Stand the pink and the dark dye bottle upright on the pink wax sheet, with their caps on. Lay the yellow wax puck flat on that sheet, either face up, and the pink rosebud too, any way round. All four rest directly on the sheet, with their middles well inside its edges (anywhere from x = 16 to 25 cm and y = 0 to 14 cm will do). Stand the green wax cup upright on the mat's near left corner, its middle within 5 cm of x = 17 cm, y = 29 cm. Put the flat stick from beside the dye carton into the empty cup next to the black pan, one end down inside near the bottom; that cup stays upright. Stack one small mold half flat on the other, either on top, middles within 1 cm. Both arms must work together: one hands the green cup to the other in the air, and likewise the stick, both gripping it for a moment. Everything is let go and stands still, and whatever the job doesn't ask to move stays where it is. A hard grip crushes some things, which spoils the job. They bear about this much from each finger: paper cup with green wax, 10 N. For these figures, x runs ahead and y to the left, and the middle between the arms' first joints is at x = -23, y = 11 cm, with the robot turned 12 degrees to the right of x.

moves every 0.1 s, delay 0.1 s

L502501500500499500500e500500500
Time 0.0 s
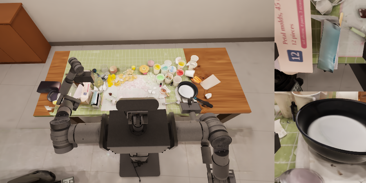C562 R603787389499537593600501500080e614762238 L396759404502600500600498502080e360738360

L510507501499497498500e501502500
L518513501498493497500e500502499
L525519500497490496500e500502499
L531524498495487495500e500502499
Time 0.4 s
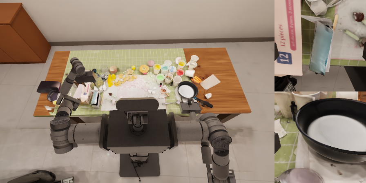C562 R603787389499537593600501500080e614762238 L402762405506600500599494512080e360738360

L535528495494484495500e500502499
L538531493492483495500e500502499
L539533489491482495500e500503498
L538533486490480495500e499503498
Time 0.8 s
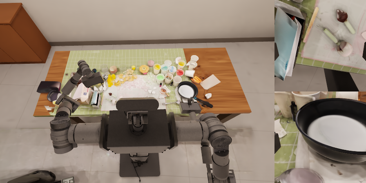C562 R603787389499537593600501500080e614762238 L418774403515599492591489539080e359738359

L537534484489479496500e499503498
L534533483488480497500e500503498
L530530482488481498500e500503498
L526527482489483498500e500503498
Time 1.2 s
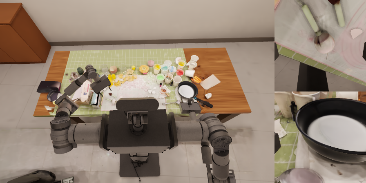C562 R603787389499537593600501500080e614762238 L432787397525595483574493567080e359739359

L521523484491486499500e500504498
L515517488493489500500e500503498
L510511493496494500500e501502499
L505505497e501502499
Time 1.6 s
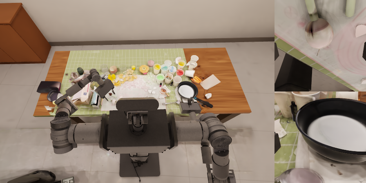C562 R603787389499537593600501500080e614762238 L438794393529593478562499578080e358739358

L503502499
L503501499
L502501499
L502501499
L503501499
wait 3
R500500500500500500460 L502506498500500499490
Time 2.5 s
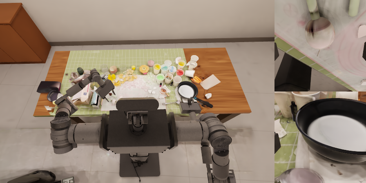C562 R603787389499537593600501500080e614762238 L439794392529593477562500579080e359740358

R500500500500500500460 L503511497500500499490
R500500500500500500474 L503514496500500500495
R500500500500500500491 L504514496e508514493
L505514496e509516492
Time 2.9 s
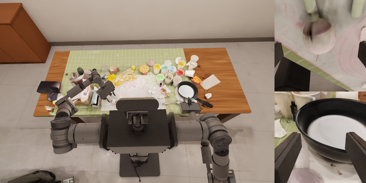C562 R603787389499537593600501500038e614762238 L440799391529593478562499579071e359742356

L505509496
L503509496
L503512497
Re493501499 L504513496
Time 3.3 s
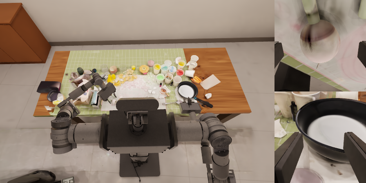C562 R603787389499537593600501500037e614762238 L441803390530593478561499579070e362747354

Re492501499 L504512496e507512493
L504511497e507512492
L505510496
L503506498
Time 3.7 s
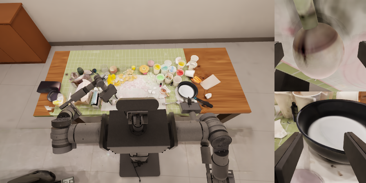C562 R602787390499537593600500501037e613762238 L443808389530593478562499579070e364750352

L501505498
L502505499
L501504499500500500470
L500501499500500500470e503504497
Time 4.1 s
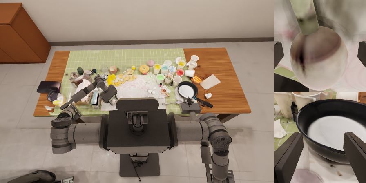C562 R603787390499537593600500501037e612762238 L443810389530593478561499579053e364751351

L500500500500500500487e502504497
L502500500500500499494
L501500500500500500494
L500500500500500500494
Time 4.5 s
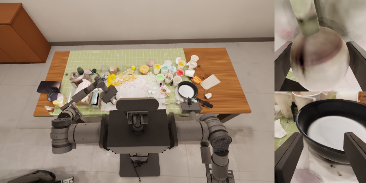C562 R603787390499537593600500501037e612762238 L444810389530593478561499579047e365752351

L500497500500500500504
L500494500
L500494500
Re493501500 L500494501
Re492501499 L500495500
L500495501
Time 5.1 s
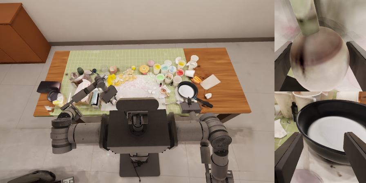C562 R602787390499537593600500501037e611762238 L444809388530593477561500579047e365752351

L500495500
L500496501
L501496501
L500496501
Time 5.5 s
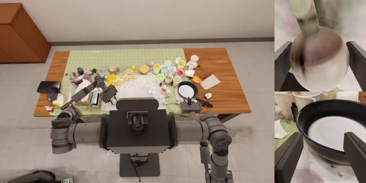C562 R602787390499537593600500501037e611762238 L444807388530593477561500579047e365751352

L500497500
L500498500
L500497500
Re493501500 L500497501
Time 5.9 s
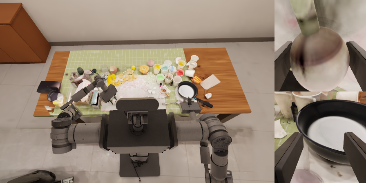C562 R603787390499537593600500501037e610762238 L444806388530593477562500579047e365751352

Re493501500 L501497501
L500497500
L500497500
L500497501
